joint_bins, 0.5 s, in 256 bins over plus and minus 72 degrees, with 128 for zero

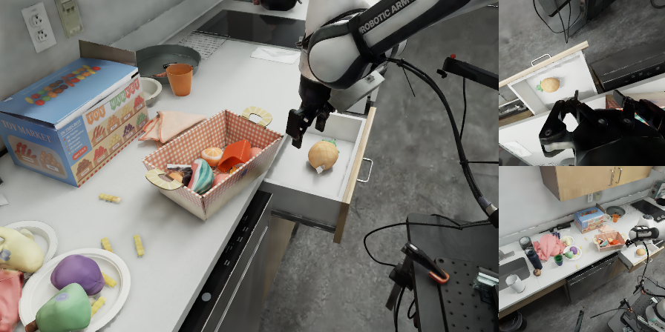R joints 27 7 -58 -131 7 140 -4, 464 -276 296, 6 -6 -100, 52 85 -2, 81. Camera 446 450 819, 16 -75 -65, -98 -21 0

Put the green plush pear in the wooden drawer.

132 122 137 128 120 126 123 237
